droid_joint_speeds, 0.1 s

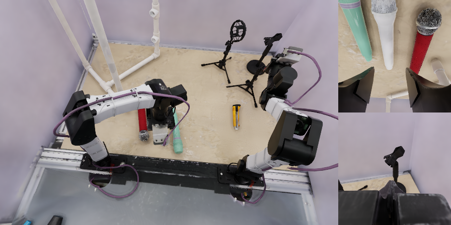R joints -13 88 47 49 0 0, 474 -406 259, 97 -21 12, -21 -98 0, 0. L joints -56 95 79 -75 0 111, 196 71 125, -2 1 -100, -21 98 2, 56. Camera -161 10 869, 46 3 -89, 9 -100 2

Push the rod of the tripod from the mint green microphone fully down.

[0.04, -0.18, 0.31, -0.99, 0.04, 0.02, 1.00, 0.00, 0.00, 0.00, 0.00, 0.00, 0.00, 0.38]
